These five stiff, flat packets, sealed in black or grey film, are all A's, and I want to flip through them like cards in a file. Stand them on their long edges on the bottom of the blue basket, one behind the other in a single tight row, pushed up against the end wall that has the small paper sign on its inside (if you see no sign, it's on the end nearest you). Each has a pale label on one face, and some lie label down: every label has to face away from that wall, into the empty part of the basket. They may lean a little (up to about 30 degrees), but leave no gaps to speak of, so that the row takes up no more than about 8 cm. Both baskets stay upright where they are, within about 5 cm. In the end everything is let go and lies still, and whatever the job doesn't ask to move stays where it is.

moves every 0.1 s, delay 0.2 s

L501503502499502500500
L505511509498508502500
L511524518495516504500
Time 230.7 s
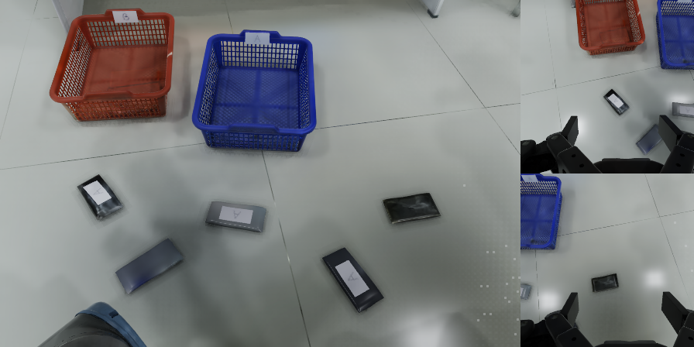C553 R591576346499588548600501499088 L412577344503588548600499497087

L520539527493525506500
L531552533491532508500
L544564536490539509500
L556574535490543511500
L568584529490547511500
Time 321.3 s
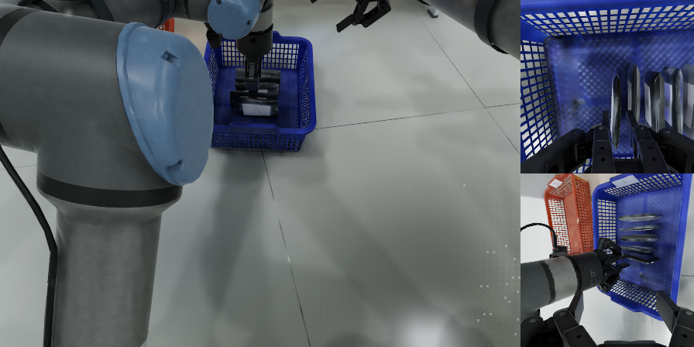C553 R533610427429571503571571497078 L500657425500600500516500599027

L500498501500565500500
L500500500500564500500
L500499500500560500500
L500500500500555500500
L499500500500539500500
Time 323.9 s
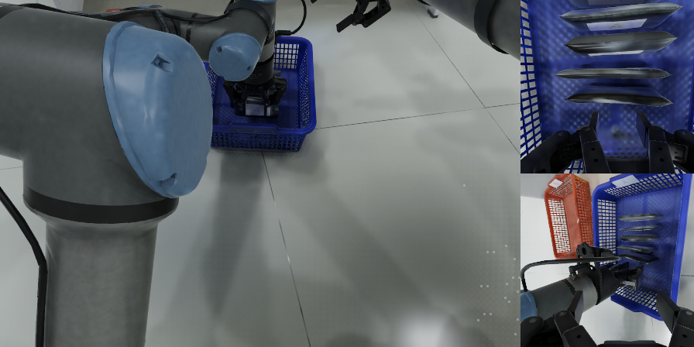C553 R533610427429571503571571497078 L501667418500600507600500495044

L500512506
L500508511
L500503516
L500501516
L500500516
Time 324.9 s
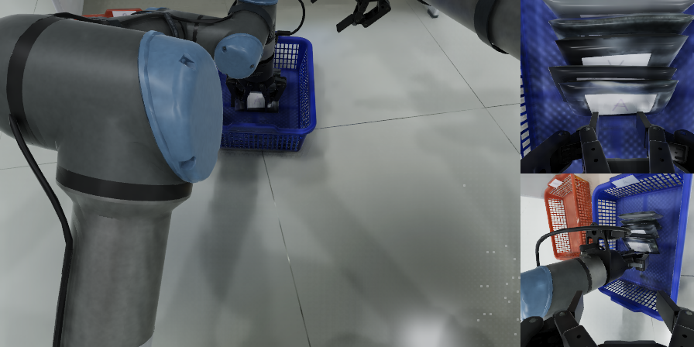C553 R533610427429571503571571497078 L502672428500600507600500495044

L500501516
L500501516
L500501516
L499502515
L499502515
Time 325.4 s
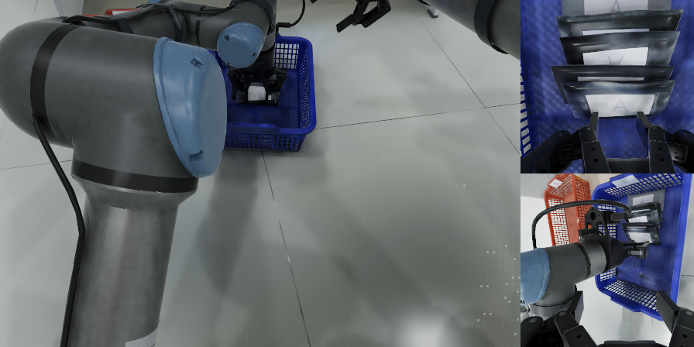C553 R533610427429571503571571497078 L502672435500600507600500495044

L500502515
L500502516
L500503516
L500500500
L500500500
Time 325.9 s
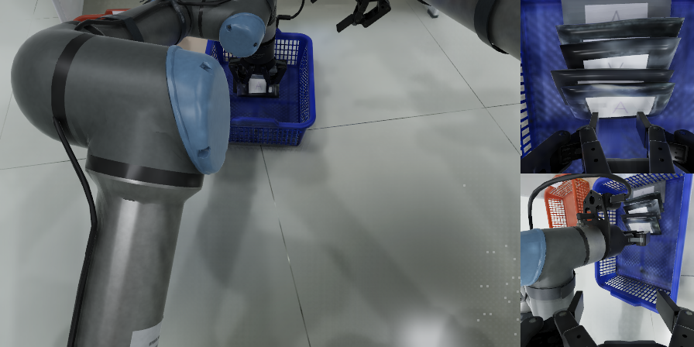C553 R533610427429571503571571497078 L503672442500600507600500495044

L498502488
L500499498
L500498500
L500498500
L500494499
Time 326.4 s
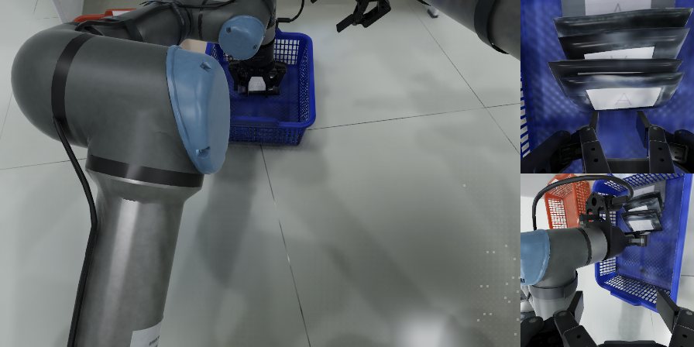C553 R533610427429571503571571497078 L502673442500600507600500495044

L500491498
L500489498
L500490499
L500489504501500500500
L500487508502500500500
L500487511503500500500
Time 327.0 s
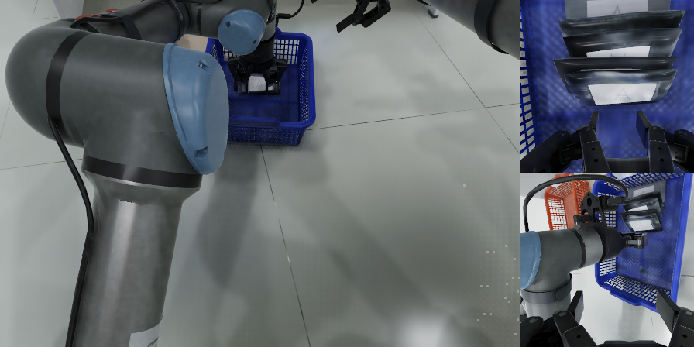C553 R533610427429571503571571497078 L502670441500600507600500495044

L500488511
L500488512503500500500
L500490512
L499493512503500500500
L500492513
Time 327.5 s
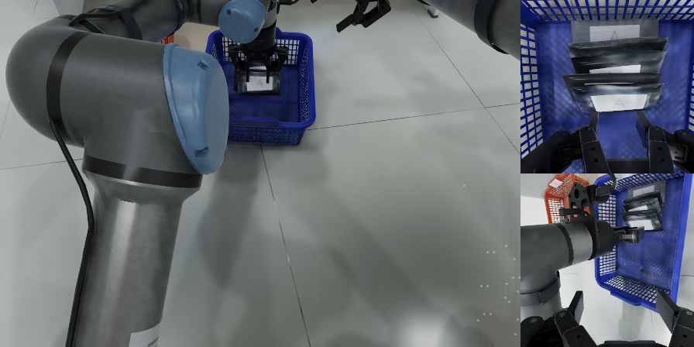C553 R533610427429571503571571497078 L503664446500599511600500495044

L499495514503500500500
L500496515
L499499515502500500500
L500499516
L500501516502500500500
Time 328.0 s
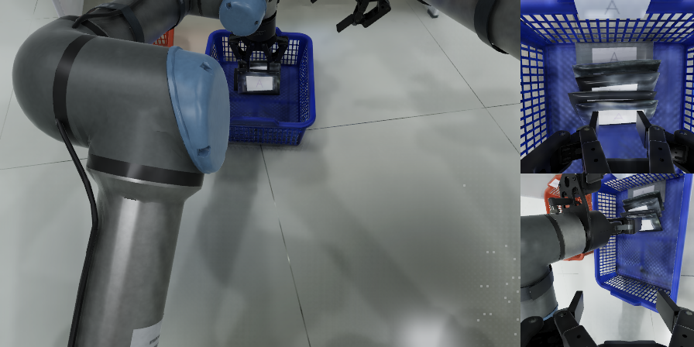C553 R533610427429571503571571497078 L503660452501599515600500495044

L500501516
L499502515
L499501515501500500500
L499502510
L500502509
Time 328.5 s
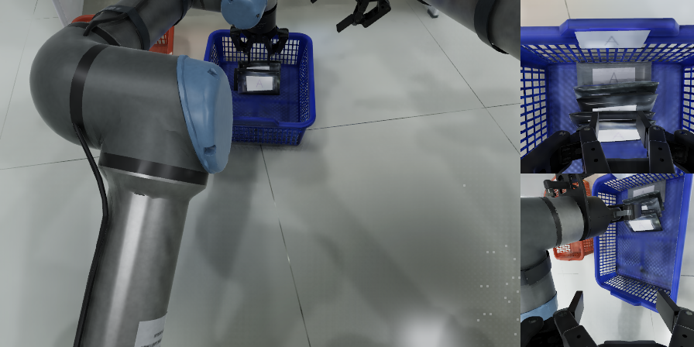C553 R533610427429571503571571497078 L503659459501599517600500495044

L500502510501500500500
L500502511
L499502509
L499502509501500500500
L499502508
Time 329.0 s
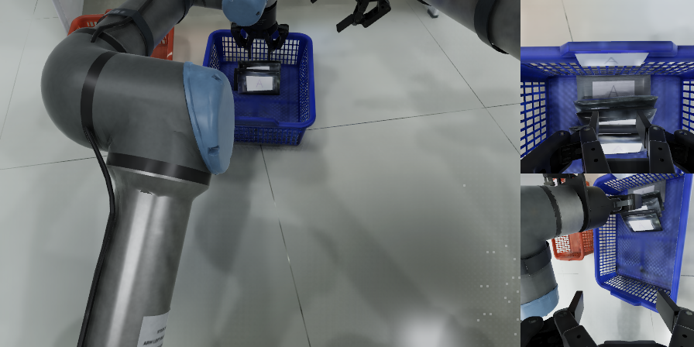C553 R533610427429571503571571497078 L504659463501598519600500495044

L499502508
L499502505
L499503504
L499502504501500500500
L499502506
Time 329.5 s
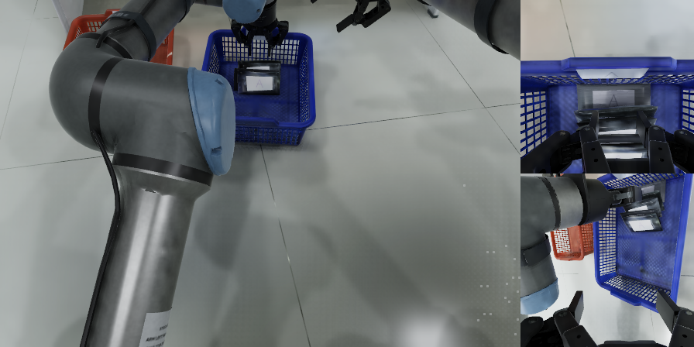C553 R533610427429571503571571497078 L504659466501598520600500495044

L499502505
L499502505
L499502504
L499502504
L498502502
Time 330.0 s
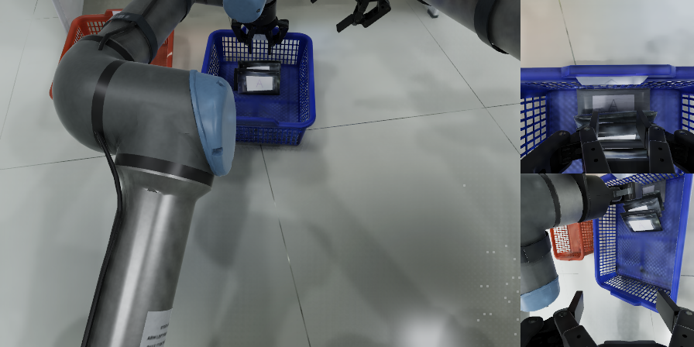C553 R533610427429571503571571497078 L504659468502598521600499495044

L498503502
L498502503
L499502504501500501500
L499502503
L499503503
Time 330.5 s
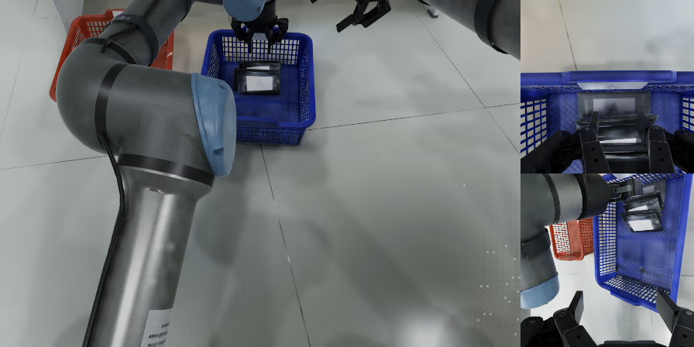C553 R533610427429571503571571497078 L504659469502598521600500495044

L501502502
L500502503
L500502503
L500502503
L500502502
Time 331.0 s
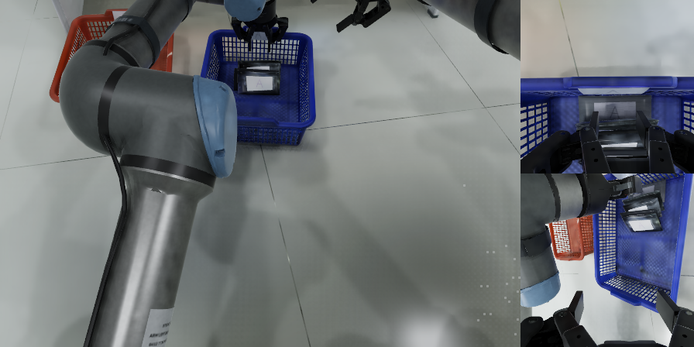C553 R533610427429571503571571497078 L504659471501598522600500495044

L500503501
L499502500
L499502500
L499502500
hold
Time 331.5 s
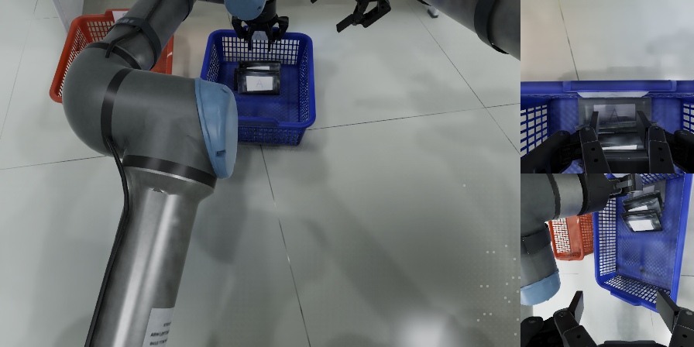C553 R533610427429571503571571497078 L504659471501598522600500495044

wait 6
L500504501
L500508502
L500510503
L500509503
L500506503
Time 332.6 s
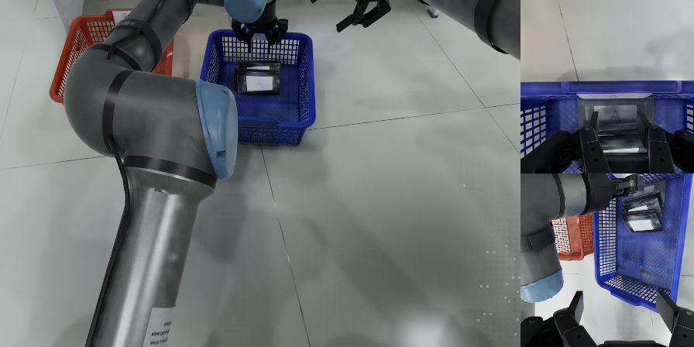C553 R533610427429571503571571497078 L504661472501598522600500495044

L500506502
L500506502
L500506501
L500506501
L500504502
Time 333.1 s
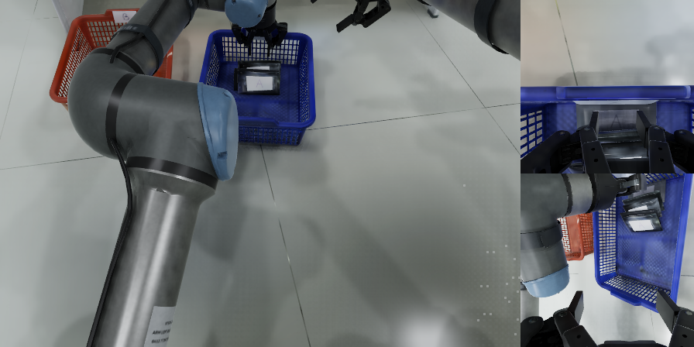C553 R533610427429571503571571497078 L504664473501598522600500495044

L500505502
L500504501
L501504501
L501504501
L501503501
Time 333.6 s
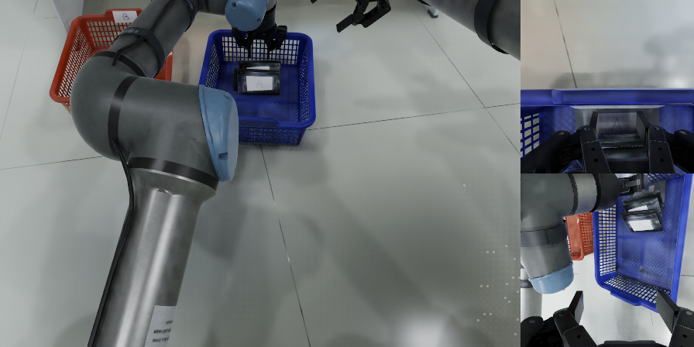C553 R533610427429571503571571497078 L504667473501598522600500495044

L500503500
L500503500
L500503500
L500503500
L500503501
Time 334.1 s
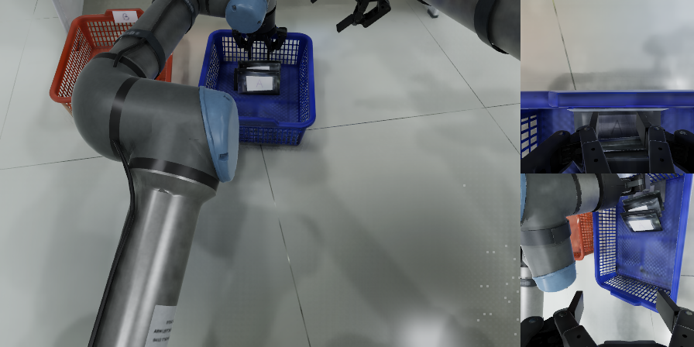C553 R533610427429571503571571497078 L504668473501598522600500495044

L501503501
L501503501
L500502500
L500502500
L500503500
